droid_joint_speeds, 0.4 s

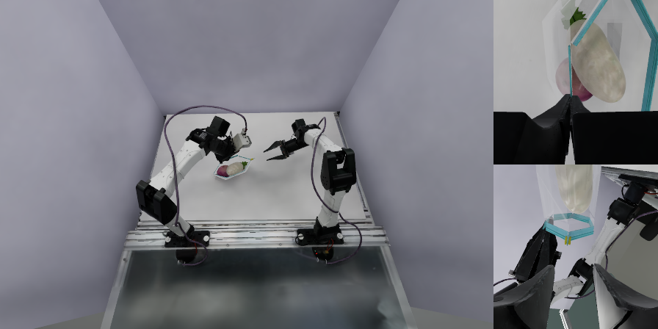R joints 10 114 88 -59 -63 66, 336 -76 188, -12 88 -45, -83 -34 -44, 38. L joints -31 93 92 -61 11 36, 313 107 208, 29 -40 -87, -92 -38 -13, 1. Camera -152 13 951, 50 1 -87, -1 -100 -2

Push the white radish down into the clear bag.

[0.00, 0.00, 0.00, 0.00, 0.01, 0.00, 0.58, 0.00, 0.00, 0.00, 0.00, 0.00, 0.00, 1.00]
